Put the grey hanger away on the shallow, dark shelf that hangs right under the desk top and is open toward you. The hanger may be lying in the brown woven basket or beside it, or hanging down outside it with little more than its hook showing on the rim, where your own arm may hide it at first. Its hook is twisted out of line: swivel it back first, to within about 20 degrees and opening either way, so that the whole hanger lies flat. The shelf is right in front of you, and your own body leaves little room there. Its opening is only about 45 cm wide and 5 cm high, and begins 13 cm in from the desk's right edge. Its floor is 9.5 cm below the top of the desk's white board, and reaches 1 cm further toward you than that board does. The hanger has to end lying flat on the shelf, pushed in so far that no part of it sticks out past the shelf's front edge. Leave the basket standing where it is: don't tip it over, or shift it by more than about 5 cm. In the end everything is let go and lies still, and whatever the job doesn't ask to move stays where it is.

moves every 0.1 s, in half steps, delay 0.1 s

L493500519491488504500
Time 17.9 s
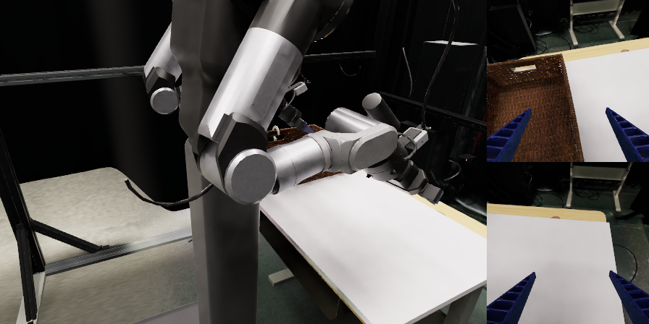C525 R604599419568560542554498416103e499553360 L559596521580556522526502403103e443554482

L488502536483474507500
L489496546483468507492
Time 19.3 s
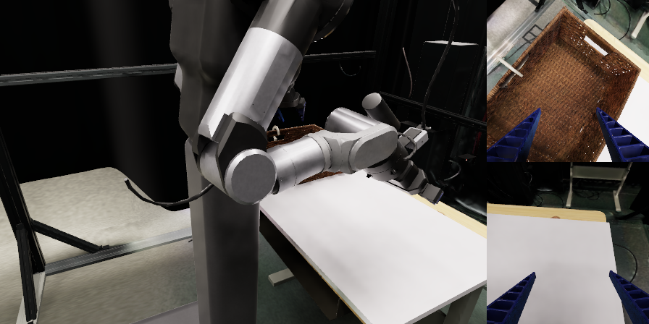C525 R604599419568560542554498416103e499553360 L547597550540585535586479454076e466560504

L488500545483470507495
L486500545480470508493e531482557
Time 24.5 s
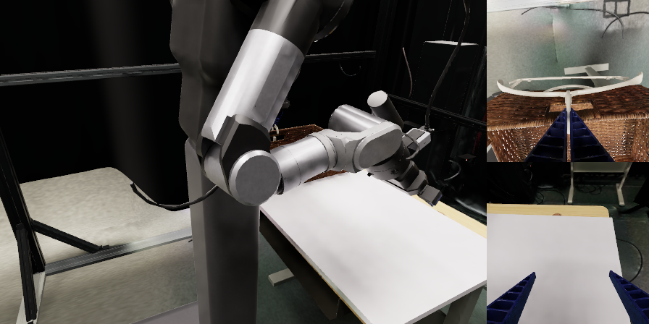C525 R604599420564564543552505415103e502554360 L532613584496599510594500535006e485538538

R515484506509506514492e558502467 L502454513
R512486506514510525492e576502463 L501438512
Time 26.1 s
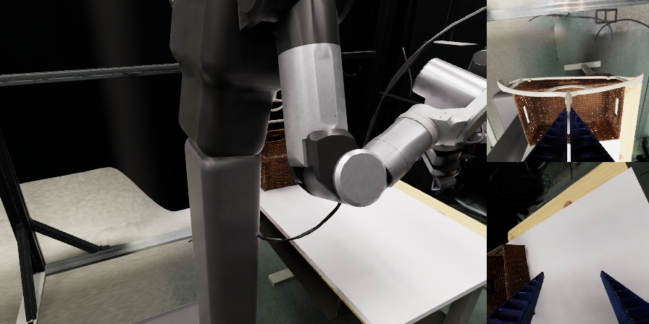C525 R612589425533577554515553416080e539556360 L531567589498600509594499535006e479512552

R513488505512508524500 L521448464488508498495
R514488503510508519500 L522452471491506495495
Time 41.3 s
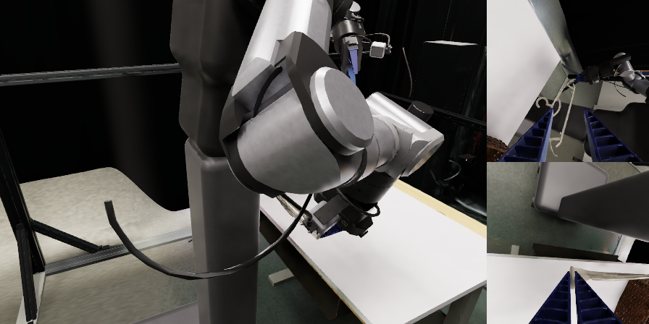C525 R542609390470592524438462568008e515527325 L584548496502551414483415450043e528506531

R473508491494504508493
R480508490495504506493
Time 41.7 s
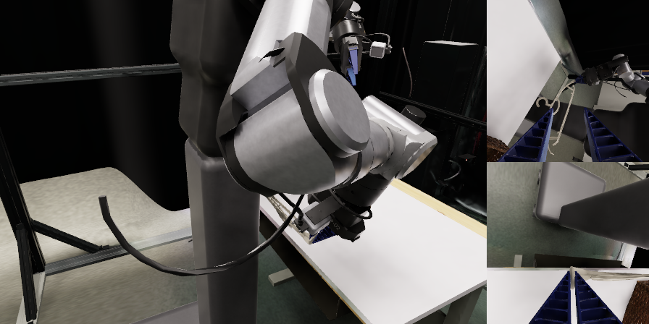C525 R538611388467592521441463572008e515527325 L584548496502551414483415450043e528506531

R485504494495502504493
R487504495496502503493
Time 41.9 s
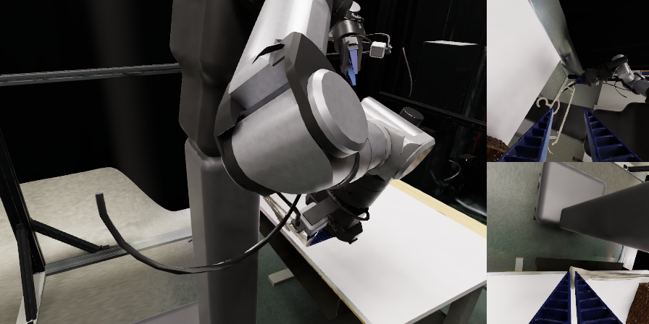C525 R536611387466592519442463573008e514527325 L584548496502551414483415450043e528506531

R487504495498502504493
R487504495497502505493
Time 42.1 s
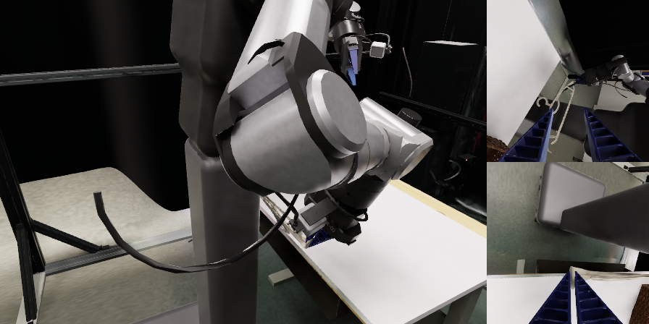C525 R536612386465592518443464574008e514527325 L584548496502551414483415450043e528506531

R490504497
R497502501e493506505
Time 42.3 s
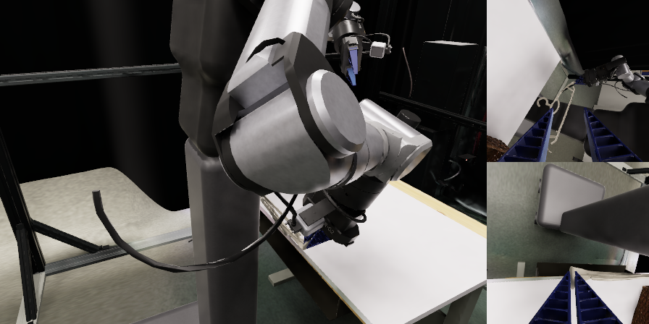C525 R534612386464592518444464575008e514527325 L584548496502551414483415450043e528506531

hold
hold
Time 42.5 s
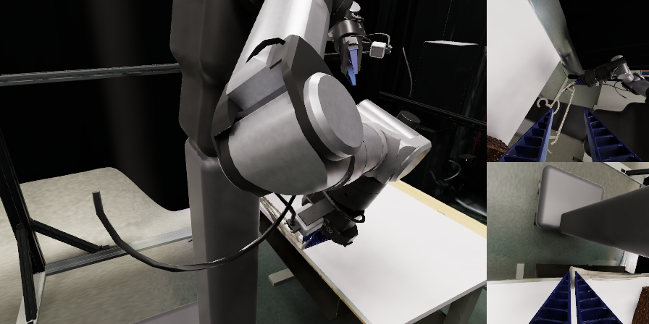C525 R534612386463591518445463575008e513528326 L584548496502551414483415450043e528506531

hold
hold
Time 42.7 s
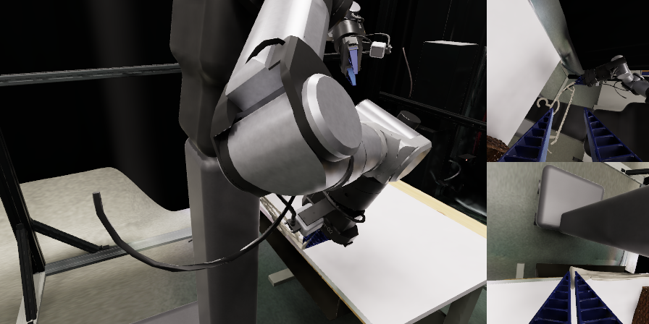C525 R534612386464591518445464575008e513528326 L584548496502551414483415450043e528506531

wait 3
R492528507
R485556515499496502493
R481540515
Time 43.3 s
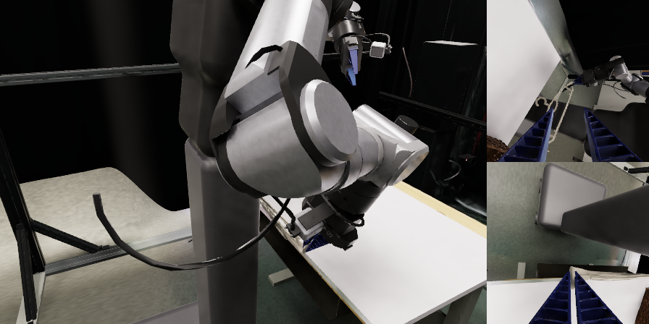C525 R534616386464592517444464575008e513530327 L584548496502551414483415450043e528506531

R487542516500498496493
R486558518498500490493
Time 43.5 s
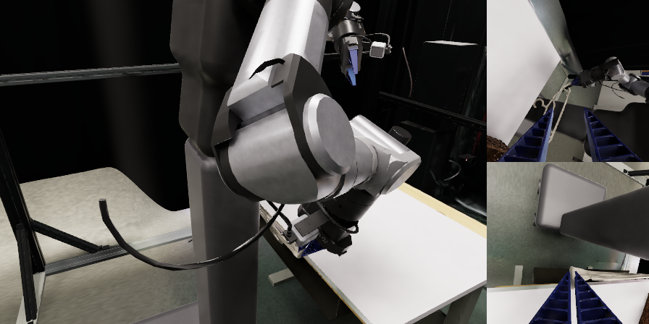C525 R533621388464592516443465574008e513533329 L584548496502551414483415450043e528506531

R483540516
R488536510505500487493
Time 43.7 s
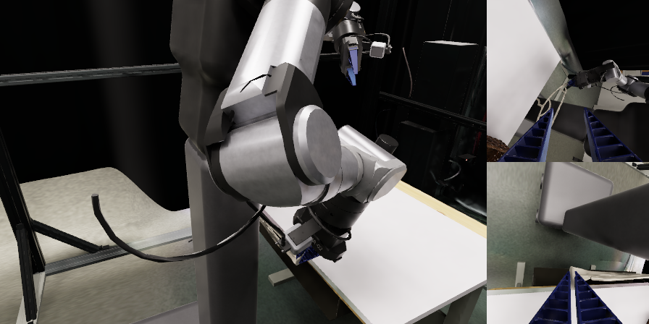C525 R532626389467593516442467574008e510534331 L584548496502551414483415450043e528506531

R496550507510500472493
R481552502512500472493
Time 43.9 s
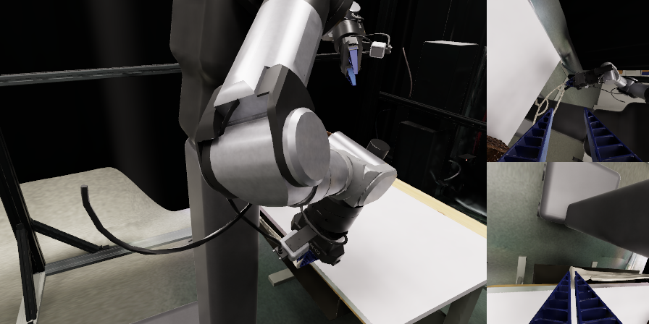C525 R533631391476595518439470573008e506534332 L584548496502551414483415450043e528506531

R488548498515500472493e429476515
R490546497515502472494e437478517
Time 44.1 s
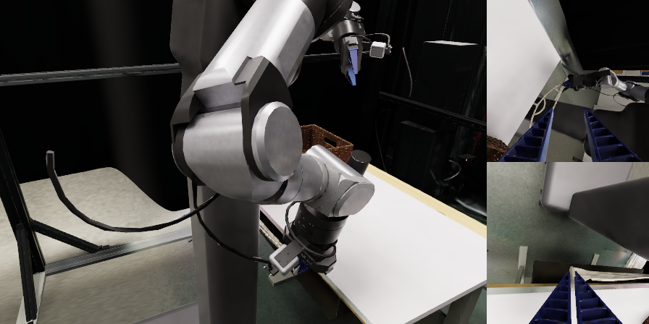C525 R532636391487596523435474571008e499532333 L584548496502551414483415450043e528506531

R492546494513504471494
R490546497515502472494
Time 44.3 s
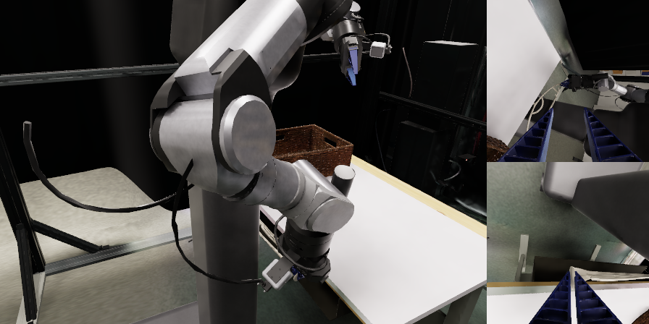C525 R533641391498596529432478570007e493530335 L584548496502551414483415450043e528506531

R489546499515500472494
R494546499515500472494
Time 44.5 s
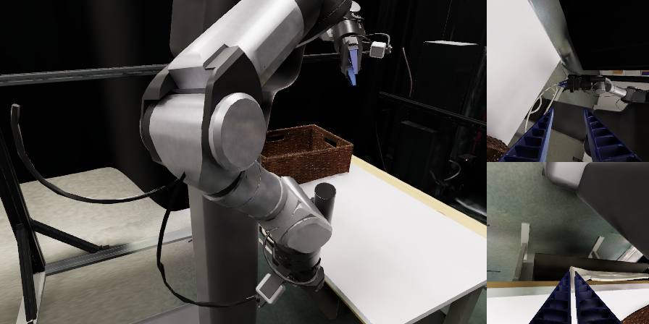C525 R533645391510593534430482569007e492529335 L584548496502551414483415450043e528506531

R496548500515500472494
R505548503513500471494
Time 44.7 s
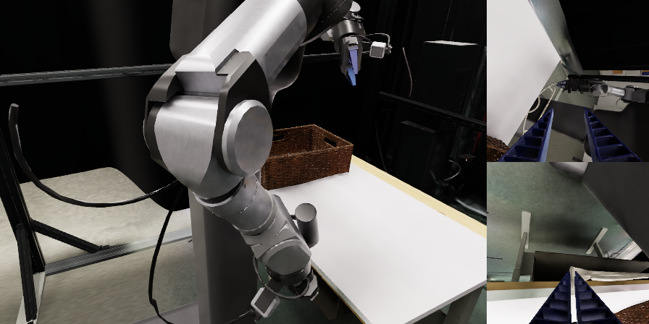C525 R534649392521589540429486569007e494531335 L584548496502551414483415450043e528506531

R509548505512498472494
R527546514513500471494
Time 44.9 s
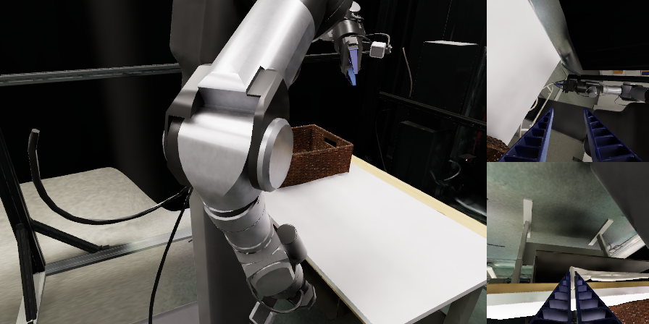C525 R535654392531584544428491568007e500535335 L584548496502551414483415450043e528506531

R540546518513500471494
R525530513508498484494e535548541
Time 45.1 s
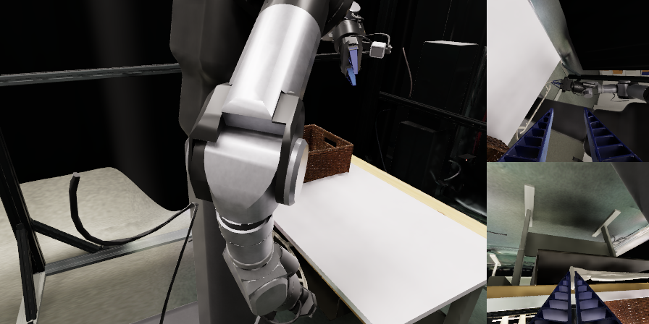C525 R539658394541577548427496569007e505542339 L584548496502551414483415450043e528506531

R524528497506504485494
R535530493509514478494
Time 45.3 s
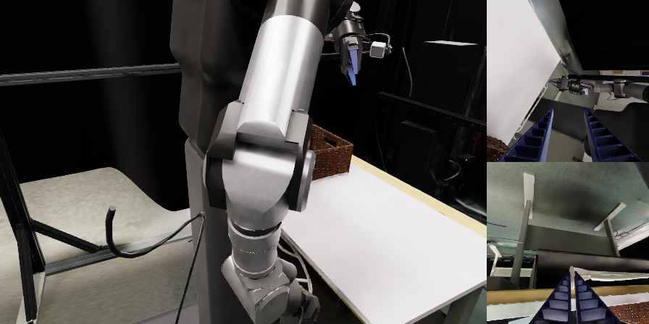C525 R542661395546573550428498569007e509548345 L584548496502551414483415450043e528506531

R541526499507512481494
R542518497501508489494
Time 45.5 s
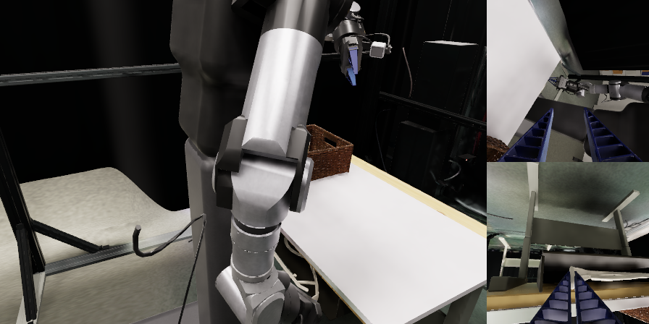C525 R547664395555567551432500573007e511554354 L584548496502551414483415450043e528506531

R527508496498504495494
R522504505
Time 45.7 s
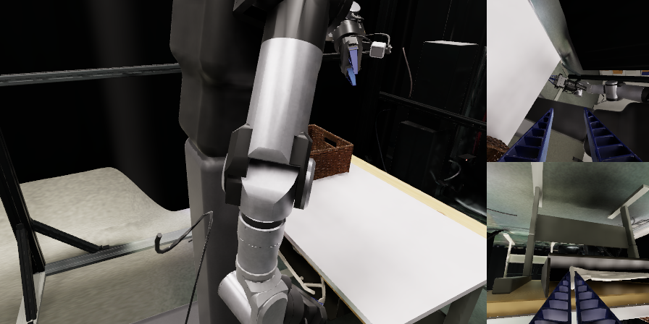C525 R550665395558565549433503574007e513557361 L584548496502551414483415450043e528506531

R525504508502504501494
R529502513
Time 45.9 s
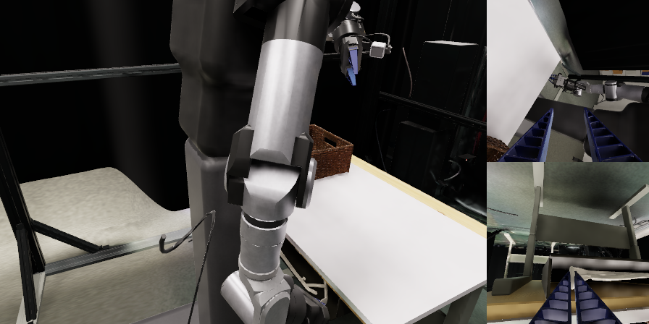C525 R552666396558565549434503575007e514558362 L584548496502551414483415450043e528506531

R516500508
R512500506
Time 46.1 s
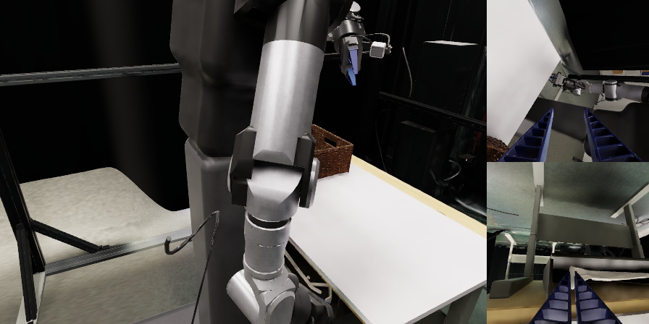C525 R555666397558565549434502575007e515558362 L584548496502551414483415450043e528506531

R513500505
R515500506
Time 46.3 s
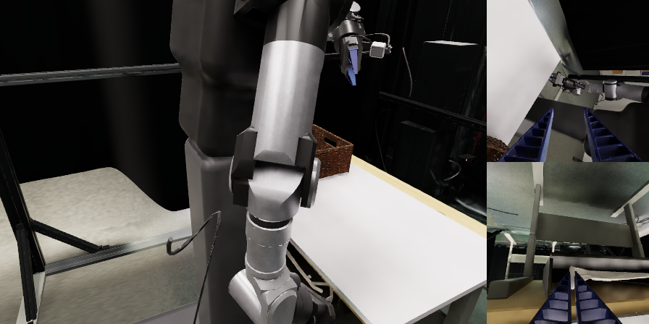C525 R556666398558565549434502575007e515558362 L584548496502551414483415450043e528506531

R515500506
R515500506501502498494
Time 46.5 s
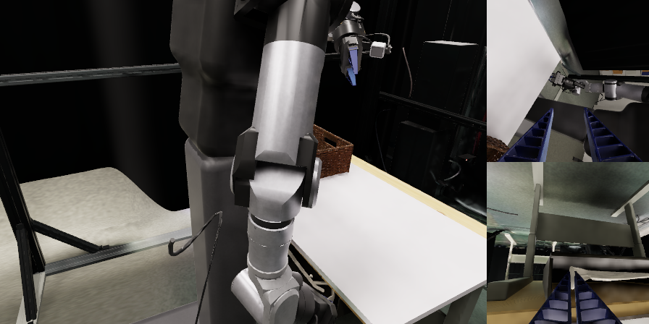C525 R557667398558565549434502575007e516558363 L584548496502551414483415450043e528506531

R513500505
R510500503
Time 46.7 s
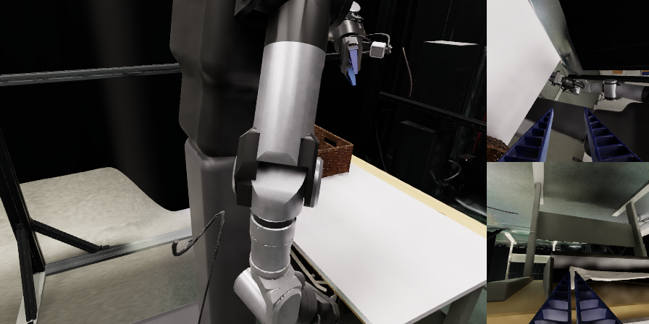C525 R558667399559564549435502576007e516559363 L584548496502551414483415450043e528506531

R507500499
hold
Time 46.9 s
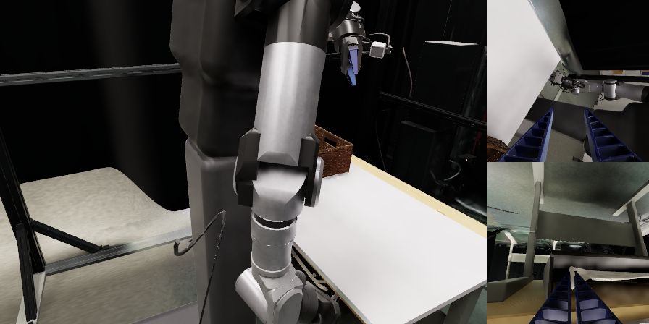C525 R559667399559564549435502576007e517559364 L584548496502551414483415450043e528506531

hold
hold
